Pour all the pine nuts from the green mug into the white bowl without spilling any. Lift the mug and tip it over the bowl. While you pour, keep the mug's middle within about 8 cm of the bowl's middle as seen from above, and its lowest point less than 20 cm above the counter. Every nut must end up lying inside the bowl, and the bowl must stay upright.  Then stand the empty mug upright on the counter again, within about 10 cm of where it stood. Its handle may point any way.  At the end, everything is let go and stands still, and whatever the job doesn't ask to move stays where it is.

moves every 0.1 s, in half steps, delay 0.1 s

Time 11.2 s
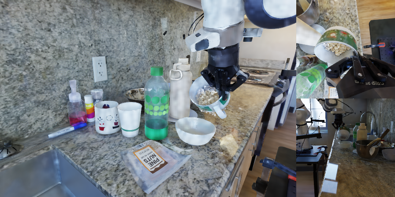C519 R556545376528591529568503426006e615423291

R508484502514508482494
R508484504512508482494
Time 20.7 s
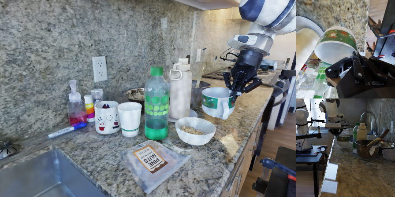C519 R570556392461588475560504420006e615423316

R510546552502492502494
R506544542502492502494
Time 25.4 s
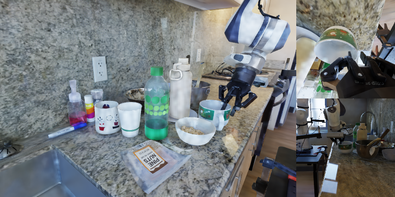C519 R571566398461588473562504421035e600426329

R500362498502498502534
R502356494502498504525
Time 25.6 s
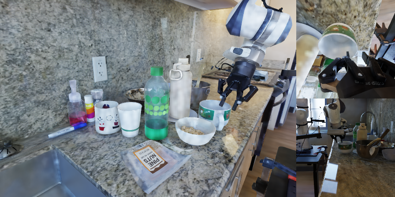C519 R570558399461588473562503422046e606425324

R506396492502500504524
R508436490502500502517
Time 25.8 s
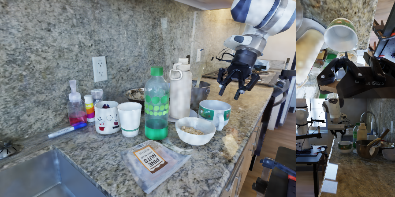C519 R569548399460588474562505422062e612423319

R512472490500500500508
R514494488
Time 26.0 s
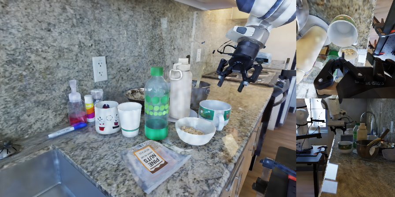C519 R569545399458587475561506421070e615423317

R514502488
R514502490
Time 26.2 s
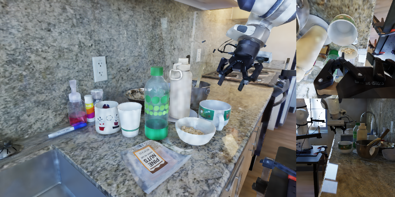C519 R570545399459587474561506421070e615423316

R510500492
R506498494
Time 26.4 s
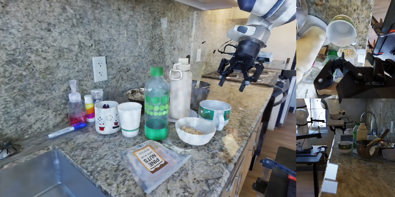C519 R570545398460588473562505422070e615423316

R504496496
R502496498
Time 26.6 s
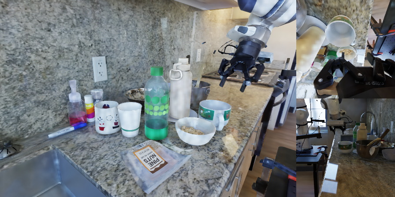C519 R571545398460588473562504422070e616423316

hold
hold
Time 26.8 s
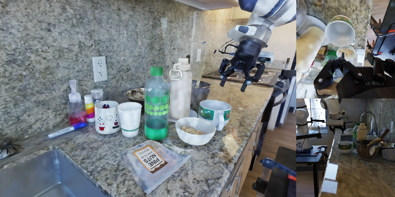C519 R571545398460588473562505422070e616423316

hold
hold
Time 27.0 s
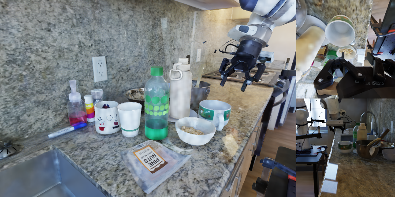C519 R571545398460588474562505422070e616423315

hold
hold
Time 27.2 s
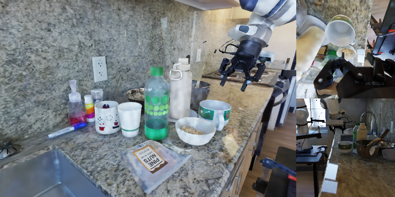C519 R571545398460588474562505422070e616423315

hold
hold
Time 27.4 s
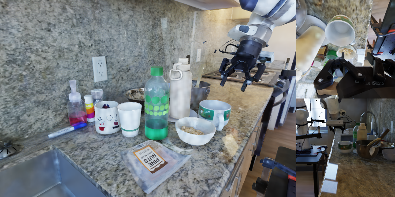C519 R571545398460588474562505422070e616423315

hold
hold
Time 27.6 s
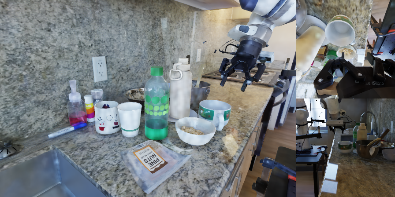C519 R571545398460588474562505422070e616423315

hold
hold
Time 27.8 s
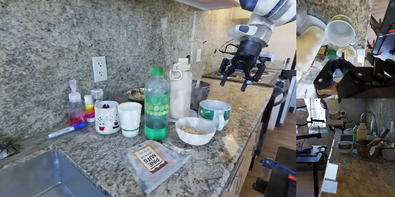C519 R571545398460588474562505422070e616423315

hold
hold
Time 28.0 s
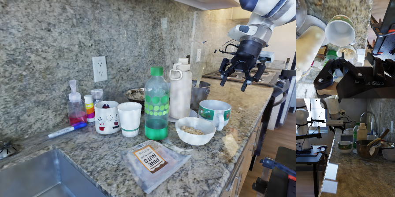C519 R571545398460588474562505422070e616423315

hold
hold
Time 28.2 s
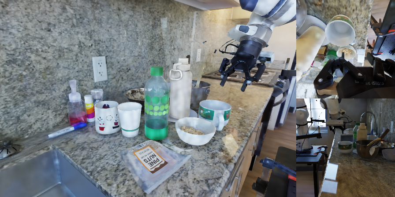C519 R571545398460588474562505422070e616423315

done
